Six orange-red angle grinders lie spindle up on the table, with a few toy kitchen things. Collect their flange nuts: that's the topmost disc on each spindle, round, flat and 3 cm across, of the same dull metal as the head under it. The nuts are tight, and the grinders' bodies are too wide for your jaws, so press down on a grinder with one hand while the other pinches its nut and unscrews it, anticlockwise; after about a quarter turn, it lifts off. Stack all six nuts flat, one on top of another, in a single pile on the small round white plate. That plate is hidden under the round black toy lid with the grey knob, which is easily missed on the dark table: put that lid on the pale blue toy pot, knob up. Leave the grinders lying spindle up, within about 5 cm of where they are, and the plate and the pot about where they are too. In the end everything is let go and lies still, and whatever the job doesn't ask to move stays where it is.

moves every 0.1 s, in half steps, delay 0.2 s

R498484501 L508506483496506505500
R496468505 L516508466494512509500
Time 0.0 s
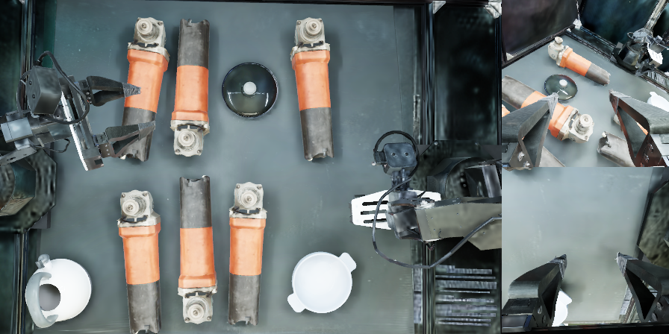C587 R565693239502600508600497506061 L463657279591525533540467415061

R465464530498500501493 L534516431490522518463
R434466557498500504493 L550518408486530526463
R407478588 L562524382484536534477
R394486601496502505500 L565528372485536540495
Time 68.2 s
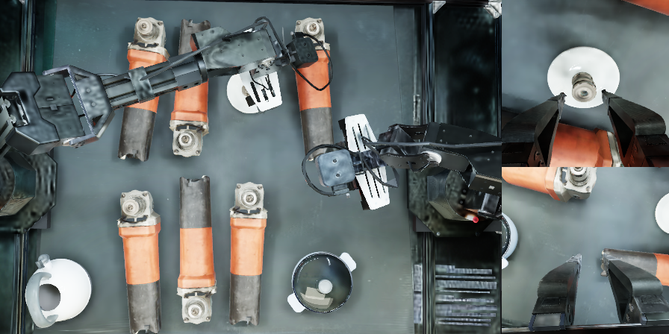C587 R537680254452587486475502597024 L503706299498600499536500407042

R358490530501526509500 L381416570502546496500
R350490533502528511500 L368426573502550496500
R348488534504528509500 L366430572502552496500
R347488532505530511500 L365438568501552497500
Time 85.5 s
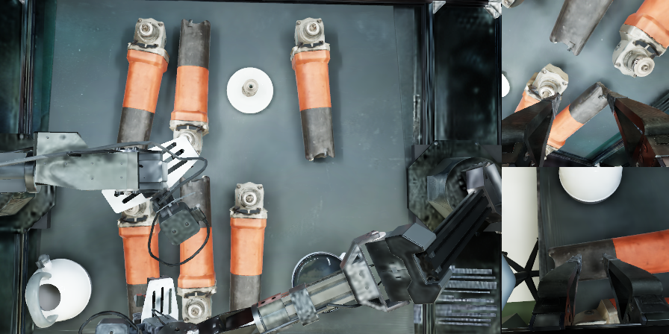C587 R450694190439579502503500600024 L462678252502600500414501449054

L441556450500534504500
L468562480500518504500
R499496498 L484554498500506504500
L488546503502502506500
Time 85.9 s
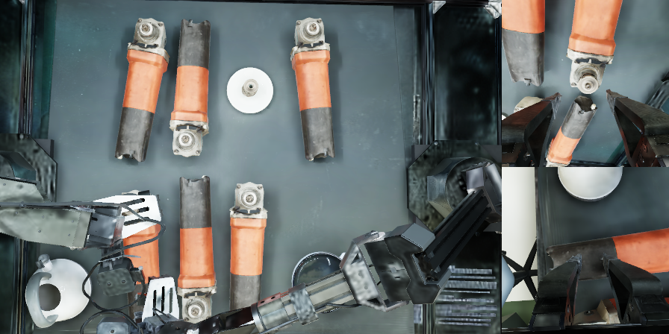C587 R450695190439579502503500600024 L449683238502600500402502478054

L489534505502500506500
L489524502502500506500
L488520503500500507500
L488520503501500509500
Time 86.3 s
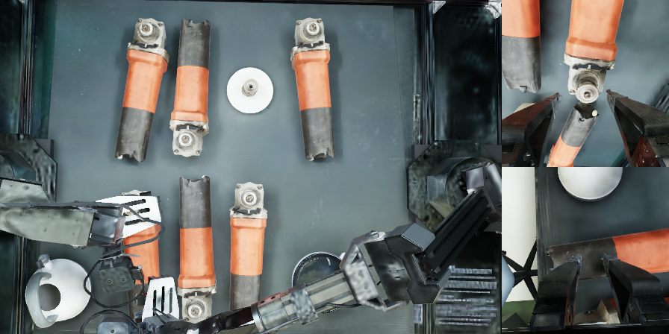C587 R450695190439579502503500600024 L449687237503600499402503479054

L488520503501498509500
L488518503503498508500
L491514504
L494508502
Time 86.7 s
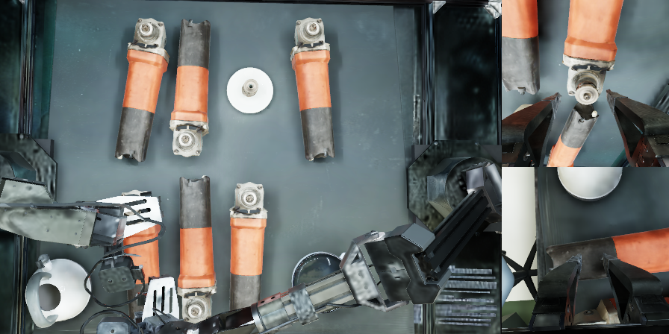C587 R450695190439579502503500600024 L449688238502600500402502480054

L497504502
hold
hold
hold
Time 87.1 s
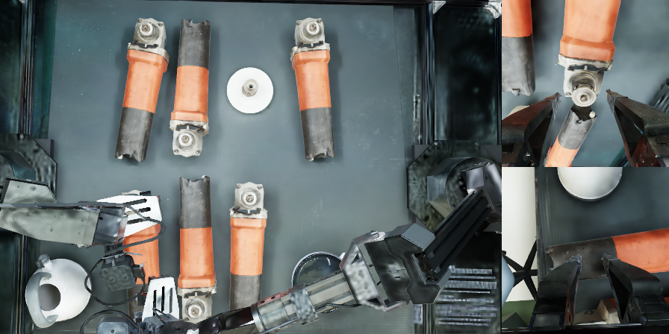C587 R450695190439579502503500600024 L448689238500600500402500480054

hold
hold
R500512500 L500502500500500500489
R502528503 L502500499499500498489
R505534504 L501500502499500498486
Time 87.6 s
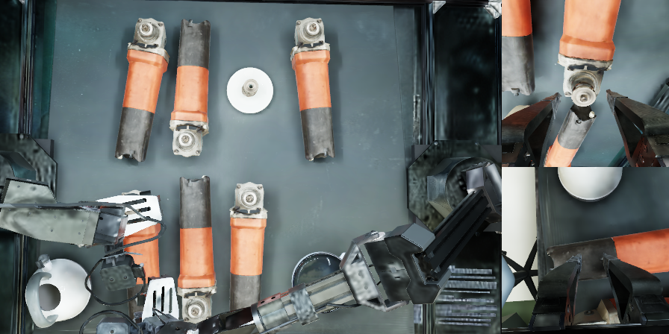C587 R450695190439579502503500600024 L448689238500600501402500479052

R509536503 L500500500500500500491
R509528506 L502500499500502500460
R508524505 L502500499500502500463
R509522503 L502500499500500500471
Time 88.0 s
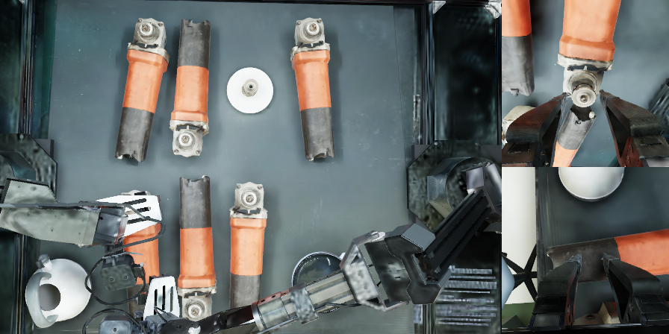C587 R449697190437578501503500600024 L448690238500600501402500479033

R509522503 L502500499500500500471
R509522506 L502500499500500500471
R509522506 L502500499500478500490
R508522505 L502500499500456500490
R508520505 L500500500498420501490
R508518505 L502498499497394499490
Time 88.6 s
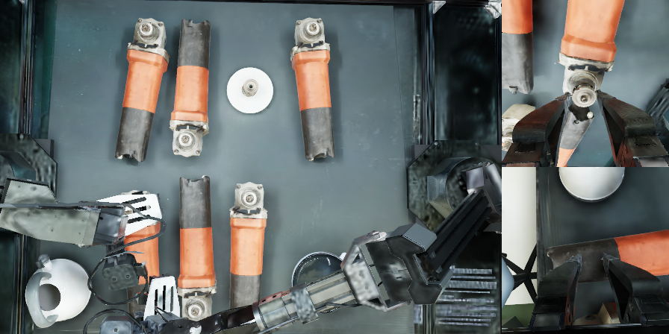C587 R449697190437577501502500600024 L448689238500600501404500471030

R506520506 L502500499499380498490
R507518503 L502498499500378500490
R507518503 L502498499498380501490
R506518506 L502498499498380501490
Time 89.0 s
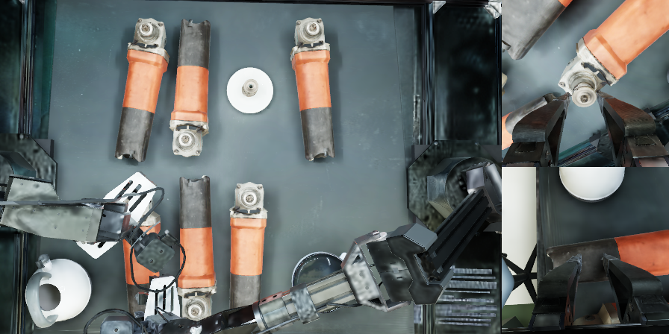C587 R449697190437577501502500600024 L448689238500600500443500418030

R507520503 L502498499500380500490
R507516503 L503498501500380500490
R505516504 L500498500500380500490
R507516503 L500502500500380500490
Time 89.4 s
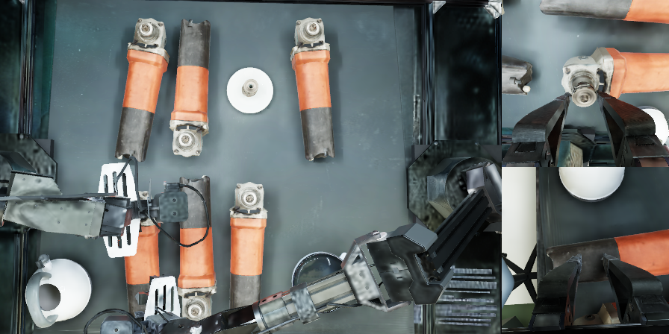C587 R449697190437578501502500600024 L448689238500600500518500402030

R507518503 L498506501500402500490
R507518503 L498506501500426500490
R506518506 L498502501500458500490
R505518504 L497498499498484501490
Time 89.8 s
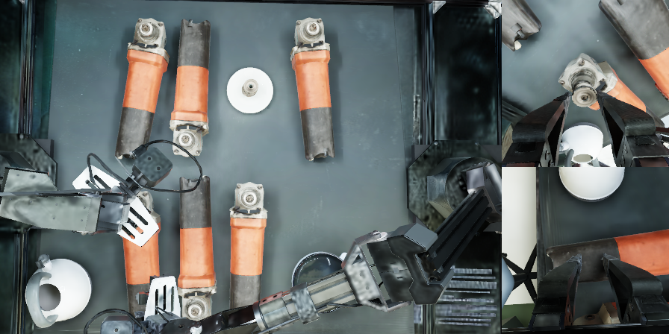C587 R450697190437578501502500600024 L448688238500600500577500436030

R502504503 L497486499
R499490503 L498472501
R498478501 L500468500
R496468500 L500466500
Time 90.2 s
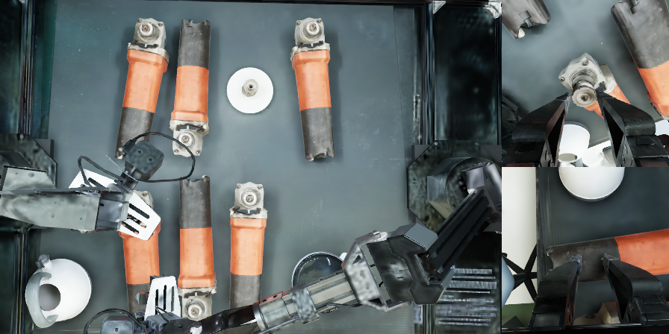C587 R450697190438578501503500600024 L448688238499600500584500446030

R493468500 L503476501
R488468500499500506500 L506482501
R488472500498500508500 L507488503
R489472498498500508500 L508488502
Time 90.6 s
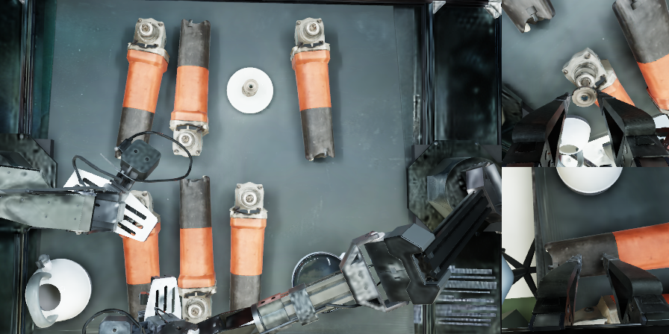C587 R451697190441581503504499600024 L447684238498600499584501446030

R488474500500500507500 L507490500
R491474501 L507488503
R490474499 L504492502
R493478500 L503496501
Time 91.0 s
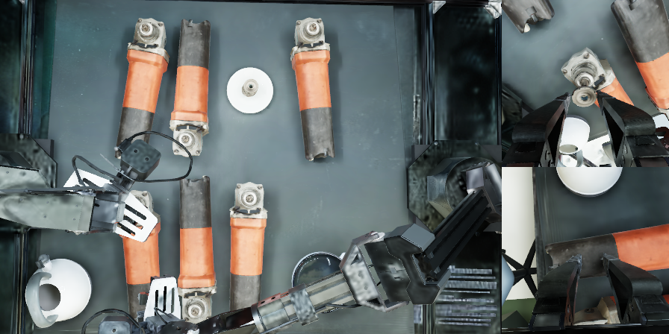C587 R451696190441580503504499600024 L447684238499600499584501446030

R493480497
R496484500
R497486499
R500492500
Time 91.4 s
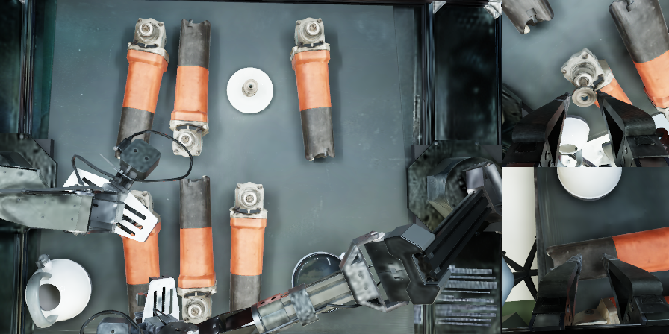C587 R450695190439579503504499600024 L448683238499600499584500446030

R498492501
R500494500
hold
hold
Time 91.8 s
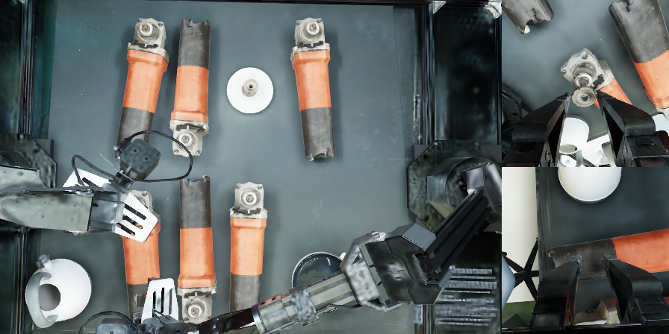C587 R450694190439579502504500600024 L448683238499600499584500446030

hold
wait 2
R503486501 L508490509
R507470503 L516480518
R535448513 L541482549
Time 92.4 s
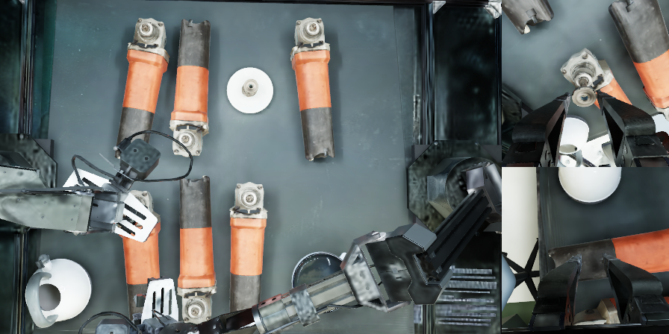C587 R450693190438579502504500600024 L448683238500600499584500446030

R562434522 L564488578
R565448520 L585496602
R556472516 L594498613
R535500506 L597498618
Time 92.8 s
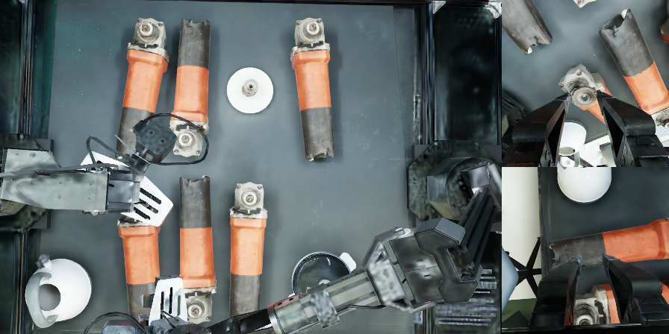C587 R456683193438578502504500600024 L456679246500600499584499446030

R519510500 L599498617503500501490
R509516496 L599498617
R507516493 L598498615
R506516494 L597498618
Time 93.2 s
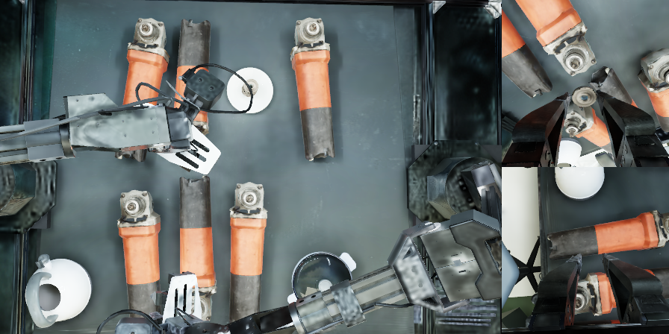C587 R461679195437578502504500600024 L474679266500600500584500446030

R505516497 L596498619500502500490
R504514495 L592518614
R503510498 L589536609
R502510499 L564562580
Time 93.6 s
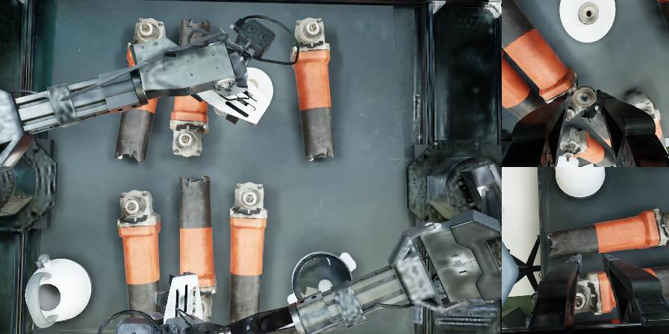C587 R461680195438578502504500600024 L493680286499600500584500445030

R500508500 L540574551
R500506500 L519562526
R500506500 L509546511
R500508500 L503528508
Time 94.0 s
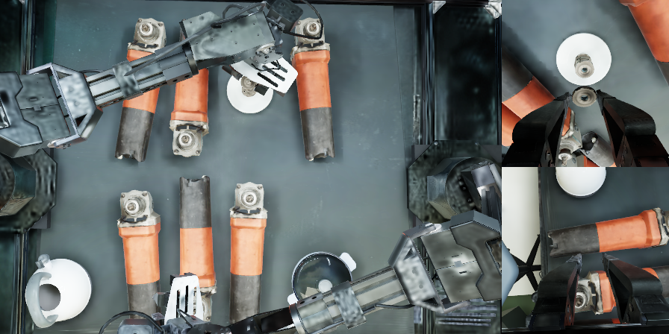C587 R461680194438578502504500600024 L503692298498600500584501446030

R500506500 L496522505
R500504500 L495510503
R500506500 L495502503
L493500504
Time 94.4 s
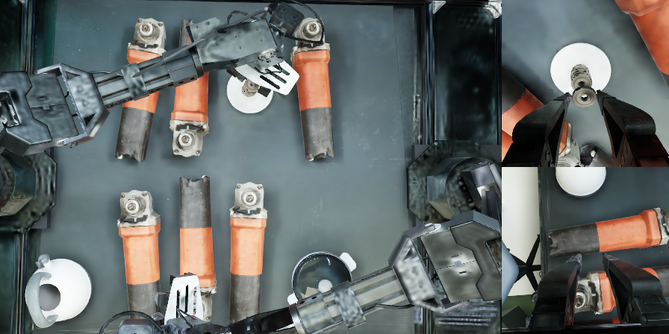C587 R461680194438578502504500600024 L505698299500600500584500445030

L493500504
L495498503
L495496503
L498494504
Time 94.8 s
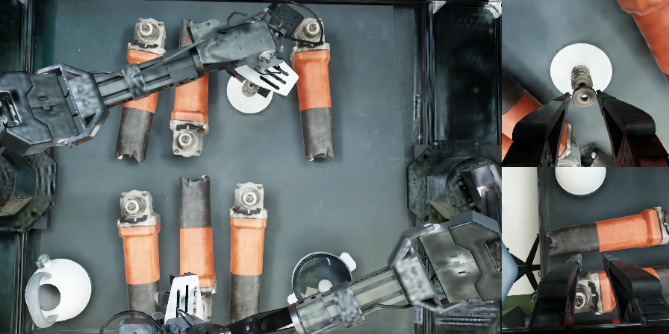C587 R461681194438579502504500600024 L505698299500600500584500445030

L499492503
L500492500
L502492499
L502492499
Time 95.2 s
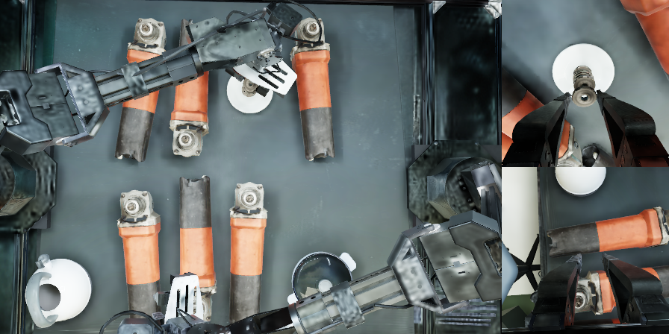C587 R461681194438579502504500600024 L504699300499600500584501445030

L502492499
L502492499
L502494499
L501496502
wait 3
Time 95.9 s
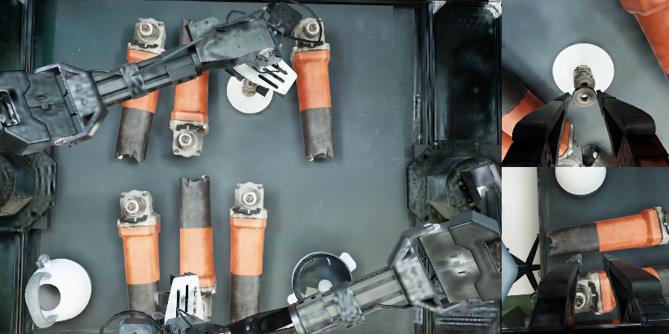C587 R461681194438579502504500600024 L504698300500600500584500445030

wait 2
L500508500
L501518502
L500524500
L498524501
L497520499
L497516499
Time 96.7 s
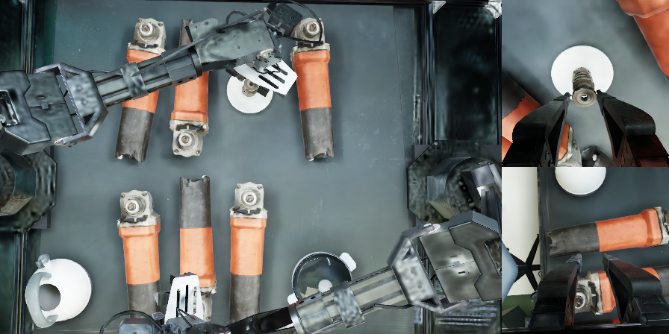C587 R461681194438579502504500600024 L505699300501600500584500445030

L496514500
L496514500
L496514500
L496514500
L496514500
L497514499
L497512499
L497508502
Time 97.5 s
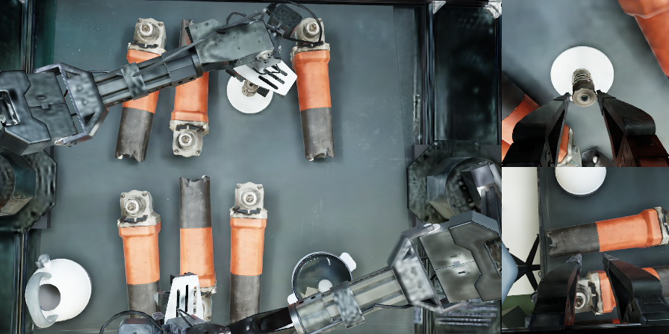C587 R461681194438579502504500600024 L505700300501600500583500445030

L498504501
hold
hold
hold
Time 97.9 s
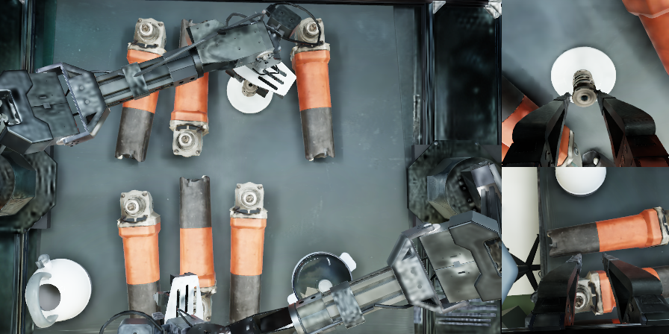C587 R461681194438579502504500600024 L504702300500600500584500445030

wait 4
L500500500500500500514
L500500500500500500514
L500500500500500500512
hold
hold
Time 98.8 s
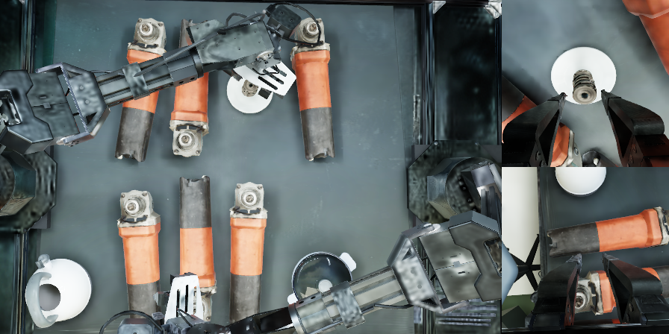C587 R461681194438579502504500600024 L504702300500600500584500445042

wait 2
L500482500
L500466500
L496424498499500498518
L496386498501500494518
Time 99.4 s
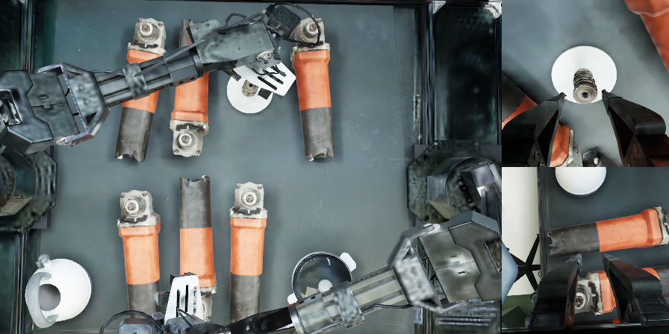C587 R461681194438579502504500600024 L504702300499600500584500445043

L478364492503500493510
L463360483503502493500
L460392483
L461428484
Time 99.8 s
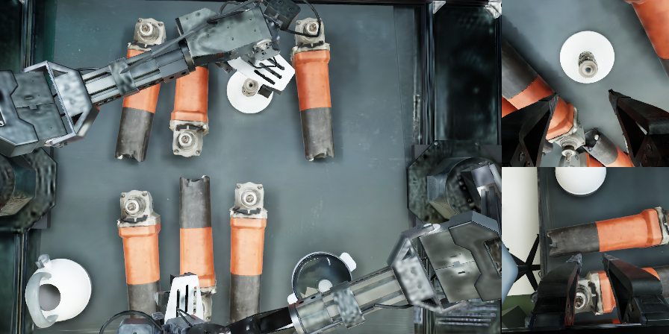C587 R461681194438579502504500600024 L501686298498600499583501445060

L477462491
L490478495
L496488498
L496488498
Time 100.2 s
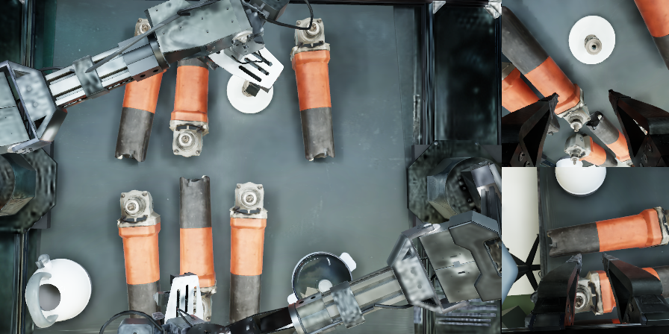C587 R461681194438579502504500600024 L495676296499600500583500445060

L497486499
L499488498
L499490498
L499494498
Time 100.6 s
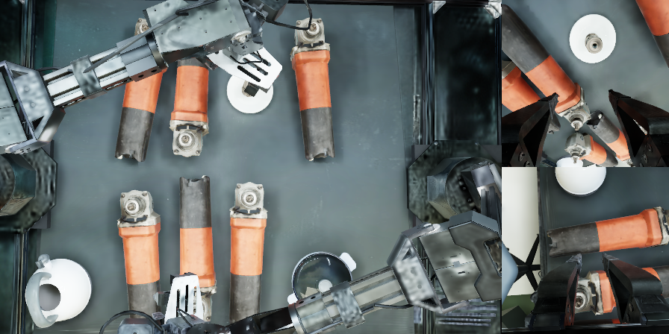C587 R461681194438579502504500600024 L495675296499600500583500444060

hold
hold
hold
hold
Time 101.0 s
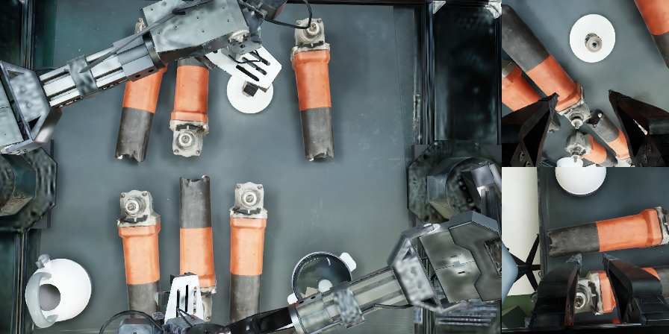C587 R461681194438579502504500600024 L495674296500600500583500444060

hold
hold
hold
hold
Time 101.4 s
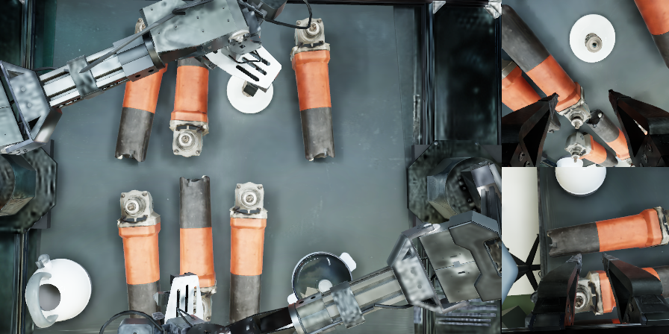C587 R461681194438579502504500600024 L495674296500600500583500444060

hold
hold
hold
hold
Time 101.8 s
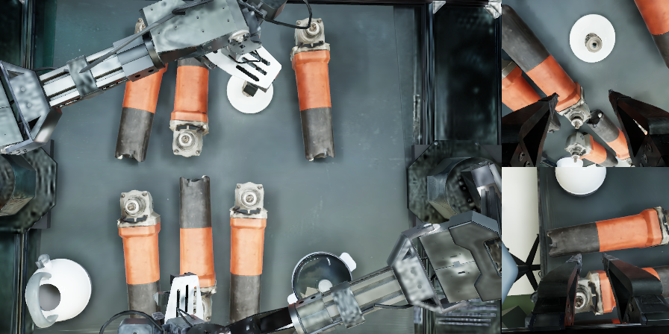C587 R461681194438579502504500600024 L495674296500600500583500444060

hold
hold
hold
hold
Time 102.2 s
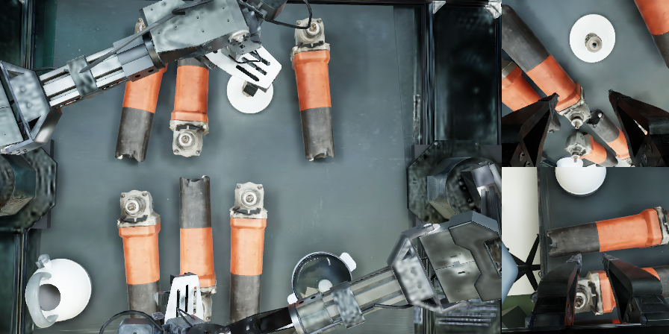C587 R461681194438579502504500600024 L495674296500600500583500444060

done
